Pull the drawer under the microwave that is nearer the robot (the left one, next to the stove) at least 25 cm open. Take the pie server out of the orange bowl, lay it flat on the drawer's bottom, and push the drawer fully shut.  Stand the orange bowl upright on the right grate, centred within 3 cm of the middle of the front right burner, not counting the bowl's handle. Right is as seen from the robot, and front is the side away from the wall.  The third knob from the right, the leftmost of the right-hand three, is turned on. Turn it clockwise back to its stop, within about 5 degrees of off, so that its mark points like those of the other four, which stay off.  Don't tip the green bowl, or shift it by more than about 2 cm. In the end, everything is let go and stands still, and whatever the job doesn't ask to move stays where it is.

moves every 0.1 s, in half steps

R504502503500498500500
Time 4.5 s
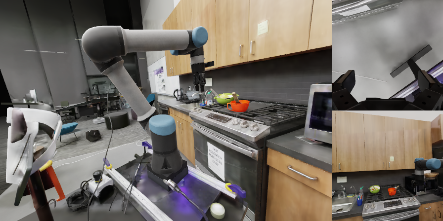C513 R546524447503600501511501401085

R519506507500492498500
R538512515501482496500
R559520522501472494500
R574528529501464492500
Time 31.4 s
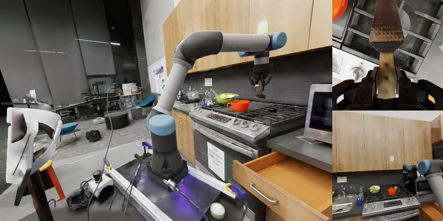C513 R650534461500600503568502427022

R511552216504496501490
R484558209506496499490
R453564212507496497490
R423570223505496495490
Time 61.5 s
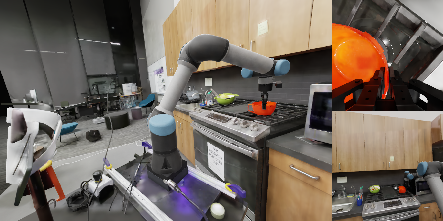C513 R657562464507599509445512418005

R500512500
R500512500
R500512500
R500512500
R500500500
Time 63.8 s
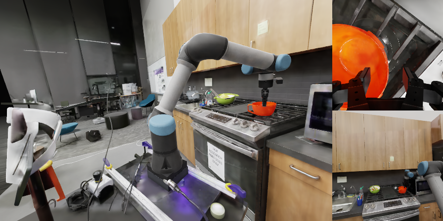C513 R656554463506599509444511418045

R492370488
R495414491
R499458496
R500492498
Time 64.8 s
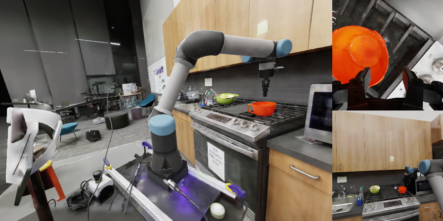C513 R655541462506599509444511418045

hold
hold
hold
hold
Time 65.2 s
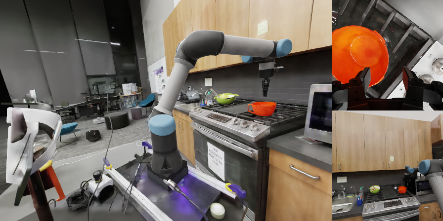C513 R655540462506599509444511418045

hold
hold
hold
hold
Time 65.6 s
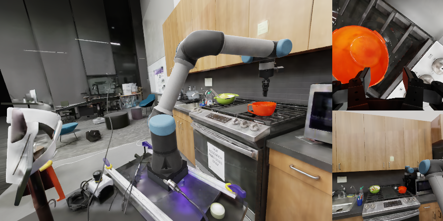C513 R655540462506599509444511418045

hold
hold
hold
hold
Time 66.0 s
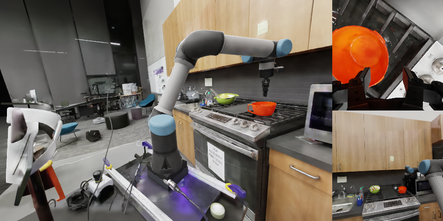C513 R655540462507599509444511418045

done
